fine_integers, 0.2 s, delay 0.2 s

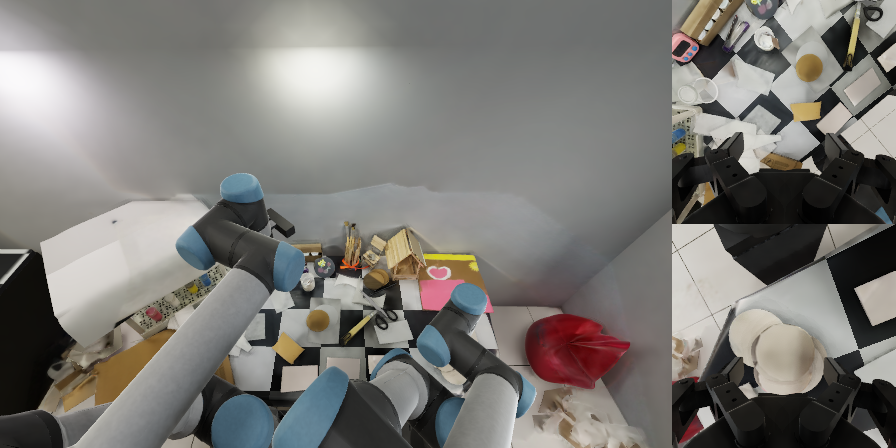R 212 -284 61, -8 -5 -100, 40 91 -8, 85. L 327 219 301, -3 0 -100, -68 -73 3, 85. Camera -102 21 962, 68 2 -74, 2 -100 -1
21236,-28355,6104,-6402,-30017,1033,8485,32750,21896,30128,29083,-11448,-468,8489

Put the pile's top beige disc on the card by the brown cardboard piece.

21018,-28488,4721,-6439,-30000,1018,8500,32746,21898,30122,29083,-11448,-470,8490
